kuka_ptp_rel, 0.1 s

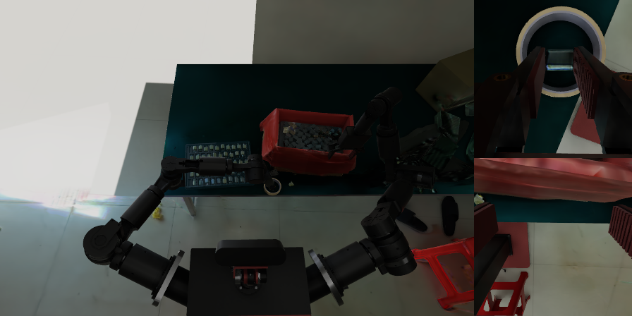R joints -59 40 116 -105 73 142 37, 452 -437 240, 2 0 -100, -1 -100 0, 86. L joints 1 97 -11 -58 -78 66 -21, 407 -149 49, 11 -29 -95, -94 -35 0, 25. Camera -127 37 1301, 48 -1 -88, -1 -100 1

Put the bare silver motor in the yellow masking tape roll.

L: PTP_REL {A1 0.14, A2 0.14, A3 0.14, A4 0.26, A5 0.02, A6 -0.22, A7 0.09}
L: GRIP(19.7)
